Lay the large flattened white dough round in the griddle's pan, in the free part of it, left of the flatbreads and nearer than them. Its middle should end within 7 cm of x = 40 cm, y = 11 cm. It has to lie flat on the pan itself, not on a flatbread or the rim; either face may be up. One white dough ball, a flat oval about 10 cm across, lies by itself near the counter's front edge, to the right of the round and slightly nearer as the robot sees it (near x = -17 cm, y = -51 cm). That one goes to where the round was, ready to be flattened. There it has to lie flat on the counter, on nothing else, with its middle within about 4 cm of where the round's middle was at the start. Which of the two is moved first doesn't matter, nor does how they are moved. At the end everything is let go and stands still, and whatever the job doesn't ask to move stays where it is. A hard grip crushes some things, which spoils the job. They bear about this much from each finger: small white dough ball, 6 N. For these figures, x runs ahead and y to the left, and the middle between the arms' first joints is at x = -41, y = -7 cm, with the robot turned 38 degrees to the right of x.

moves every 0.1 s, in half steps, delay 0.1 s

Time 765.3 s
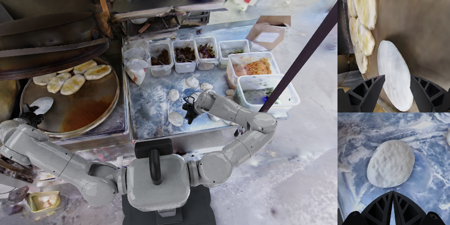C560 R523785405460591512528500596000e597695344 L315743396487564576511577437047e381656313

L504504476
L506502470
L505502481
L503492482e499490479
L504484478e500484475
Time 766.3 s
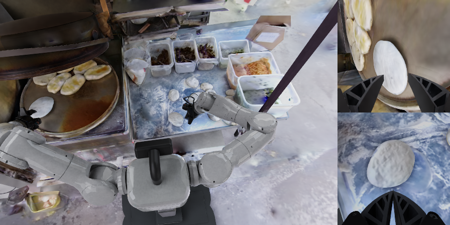C560 R523785405460591512528500596000e597695344 L317738387488567574511575434049e383650308

L502476484
L503484488e502490478
L502494494e497496481
hold
L502504499
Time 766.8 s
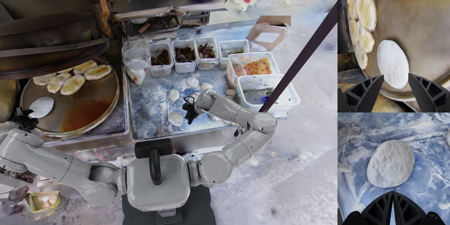C560 R523785405460591512528500596000e597695344 L317734385487567573511575434049e385647305

L502504499
L502504499
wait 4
R501518498500502500540
R501536496500502500540
R502544494498502499540
R501540498498500499521
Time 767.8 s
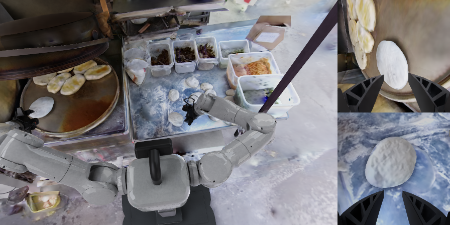C560 R523789404460591512529500596036e597696344 L317734385488567573511574434049e384647305

R489528503500500500507
R482518506
R471508507
R468502512
R459500516
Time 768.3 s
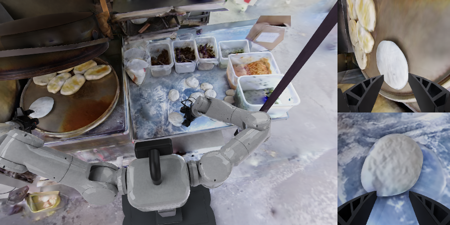C560 R520794405460591512529500596050e593698348 L317734385488567573511574434049e384647305

R454500517
R445500519
R439500521
R434500522
R437500520
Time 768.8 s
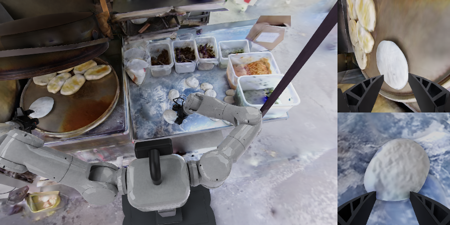C560 R507794409460591512529500596050e586700355 L317734385488567573511574434049e384647305

R437500520
R437500520
R435500520
R435500520
R435498520
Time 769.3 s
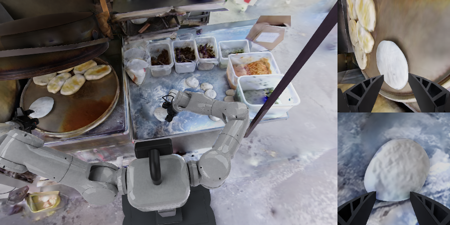C560 R492794414460591512529500596050e574703363 L317734385488567573511574434049e384647305

R435498520
R434500522
R435500520
R442500518
R448500515
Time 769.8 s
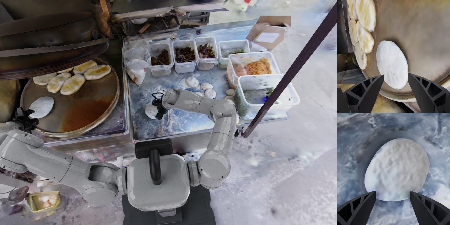C560 R477794418460591512529500596050e562704368 L317734385488567573511574434049e384647305

R480494505e480488507
R509488496e510480501
R528472497
R526460497
R522446495
